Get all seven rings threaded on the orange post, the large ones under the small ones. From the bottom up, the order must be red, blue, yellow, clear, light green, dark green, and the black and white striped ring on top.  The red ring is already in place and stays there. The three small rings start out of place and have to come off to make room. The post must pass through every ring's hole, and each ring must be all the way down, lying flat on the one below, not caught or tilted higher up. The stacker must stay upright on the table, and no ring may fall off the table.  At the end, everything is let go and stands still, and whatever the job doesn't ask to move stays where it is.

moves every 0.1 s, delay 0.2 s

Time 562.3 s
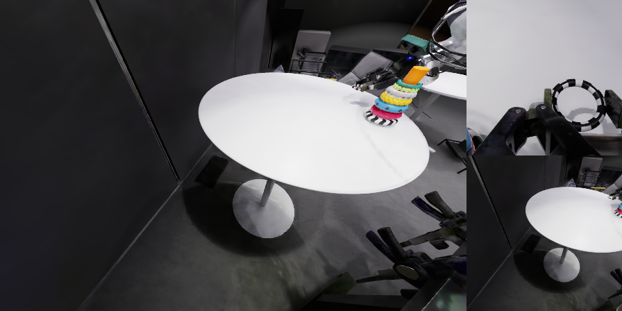C547 R642560415420557516519498598059e664475298

R507412474497490500490
R509422464497490499490
R509444459497492499490
R508460456498494499490
R505475461499496500490
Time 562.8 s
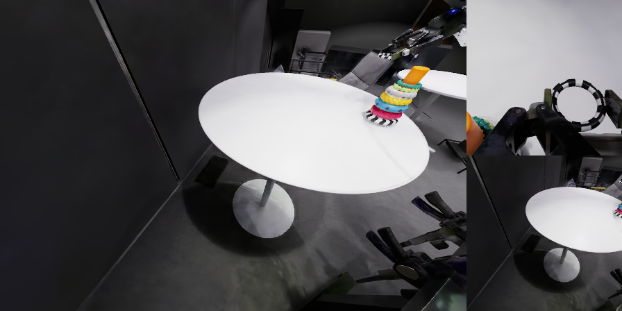C547 R644532405418557503503500600059e666461293

R504484466500497500490
R505488461500495500490
R506490453500494500490
R508495448501493500490
R508498446501494500490
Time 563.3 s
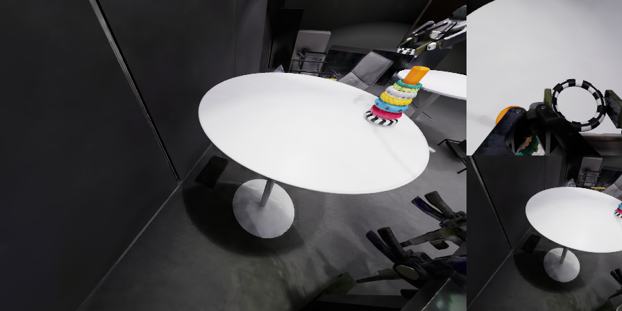C547 R646530389418557494494501600059e665449286

R506501459501496500490
R504502473501497499490
R503497489
R503493499
R503490505
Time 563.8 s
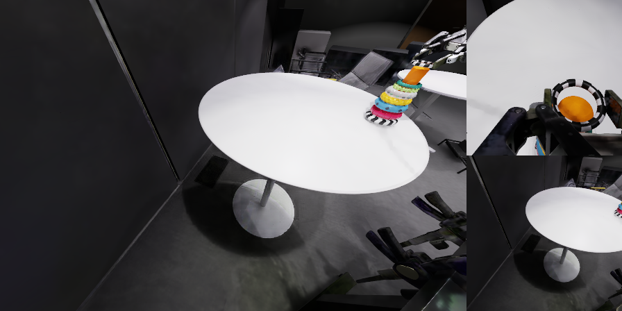C547 R647534375418556488487502599059e665443282

R503488507502502498490
R503488508502502498490
R504488508502502498490
R504490508502502498490
R503494506
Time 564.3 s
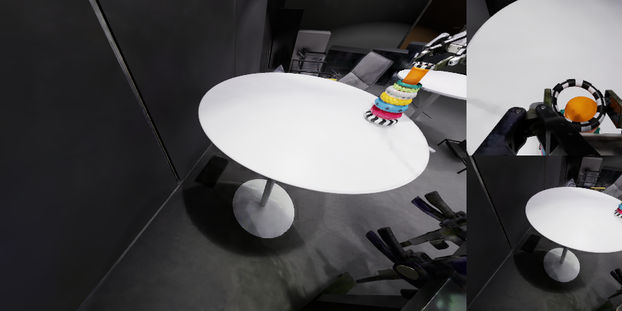C547 R647533374418557489487501599059e664442281

R501498504
R499501503
R498503502
R498502501
R499502501
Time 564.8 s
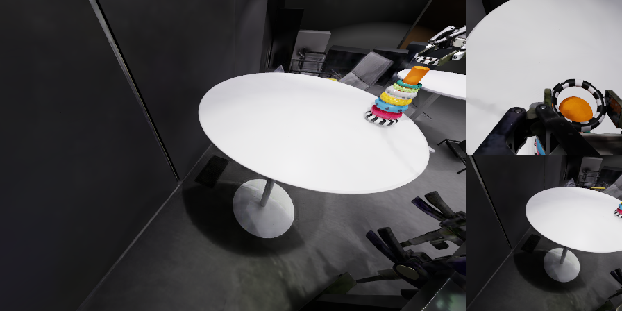C547 R648531376419558491488499599059e664441280

hold
hold
hold
hold
hold
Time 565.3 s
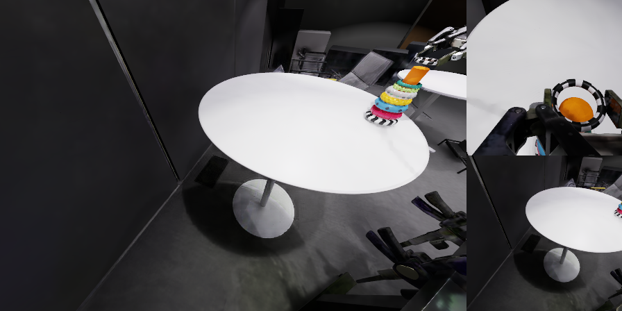C547 R648532375419558490488500599059e664441281

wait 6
R501503502
R502506503
R502511503
R502514504
R502518503
R502521503
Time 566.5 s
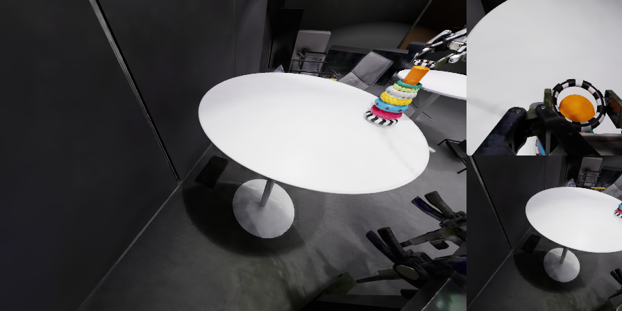C547 R648535376419558490489502599059e664443282

R501523503
R501524502
R500522502502498501490
R500518502503498501490
R500511502503498501490
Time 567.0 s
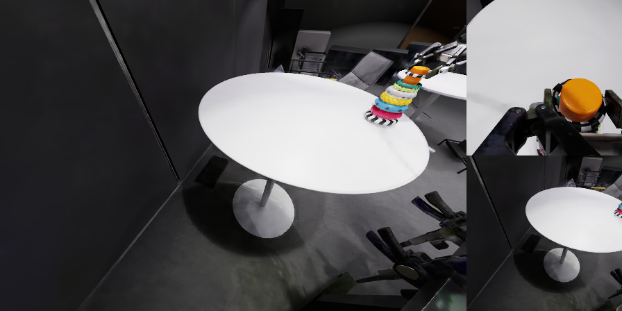C547 R648542376419558490490503599059e665445284

R500505503503498500490
R500501503503498500490
R500499502503498500490
R499500502503498500518
R499500501503498501518
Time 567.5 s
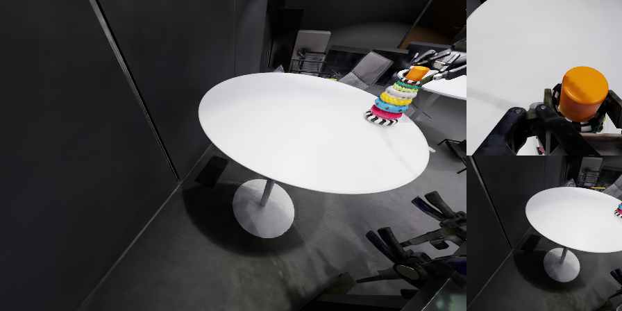C547 R648545376419558490490502599059e665447285

R499500501502498501518
R500500501501499500509
hold
hold
hold
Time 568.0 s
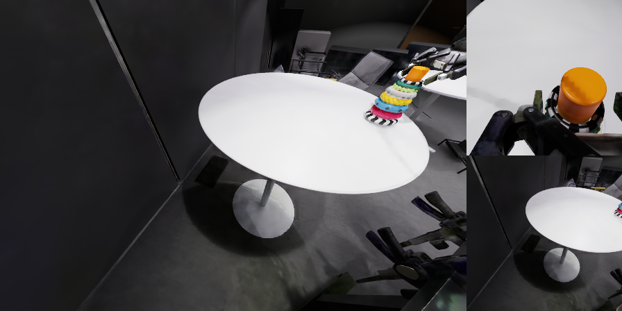C547 R648545376419558491489501599077e665447285

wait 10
R505498500
R511496500
R526490502
R538484503
R547474503
R552467504
R551462504
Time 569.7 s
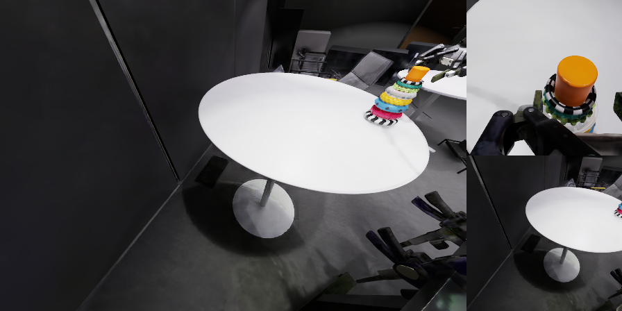C547 R659540378419558492489498599077e670449284

R547459505
R535467505497499500500
R524477504497499500500
R511489503496499500500
R503497501496499500500
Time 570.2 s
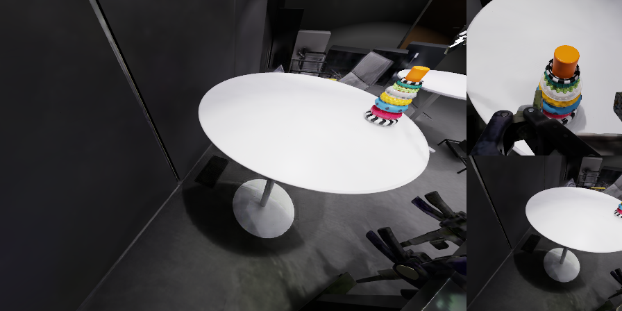C547 R675527379418557493490497599077e676452284

R499500500496499499500
R498500499496499499500
R498499499496499499500
R497498499497499499500
R498498499
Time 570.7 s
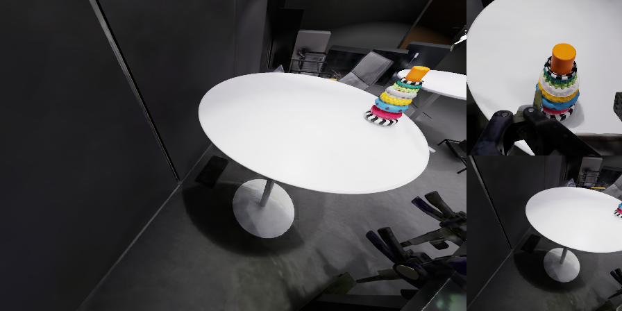C547 R676527379418557492489498599077e678454285

hold
hold
hold
hold
hold
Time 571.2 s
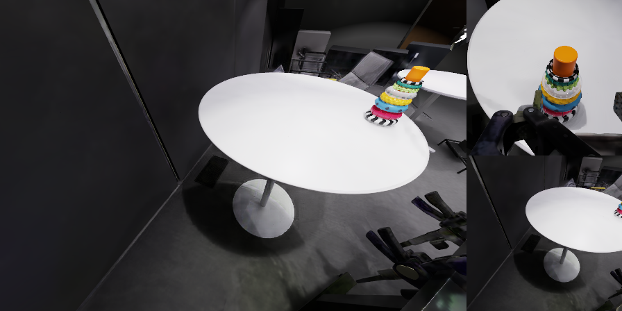C547 R675526379419558490488500599077e677454285

hold
hold
hold
hold
hold
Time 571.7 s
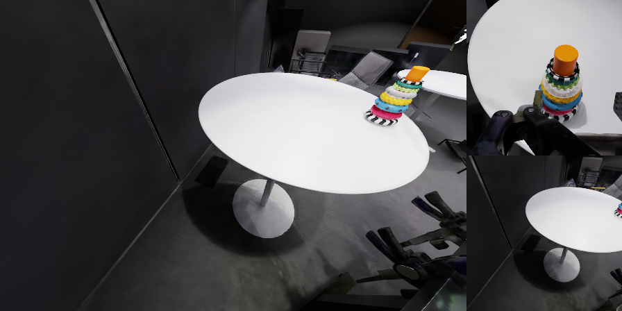C547 R676526379419558490488501599077e677454285

hold
hold
hold
hold
hold
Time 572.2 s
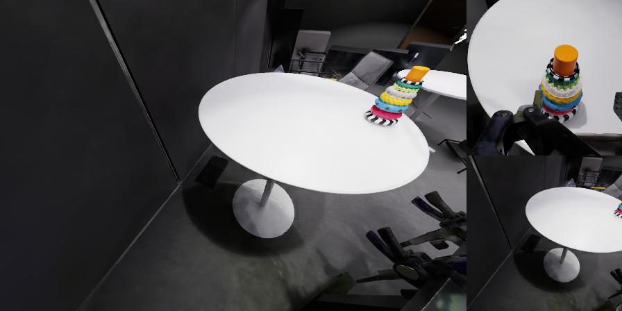C547 R676526379419558490488501599077e677454285

hold
hold
hold
hold
hold
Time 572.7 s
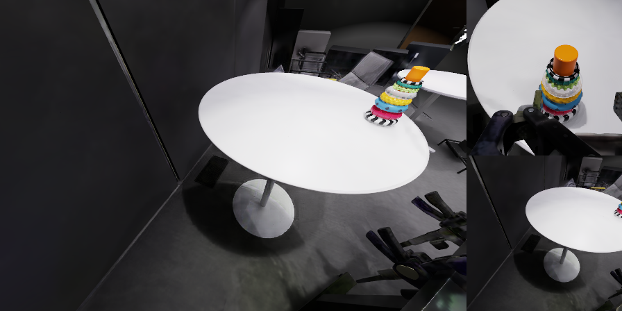C547 R676526379419558490488501599077e677454285

done
